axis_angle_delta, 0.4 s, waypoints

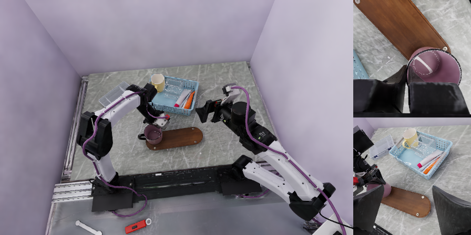R 238 -154 291, 87 43 -26, 35 -89 -30, 88. L 253 63 112, -35 -48 -80, -77 64 -5, 6. Camera -148 -1 940, 47 -3 -88, -10 -100 -2

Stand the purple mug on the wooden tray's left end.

right position: 0.0 0.0 0.0
left position: -1.6 -0.3 0.0; rotation: -0.24 0.97 0.09 5.7; gripper: 0.0
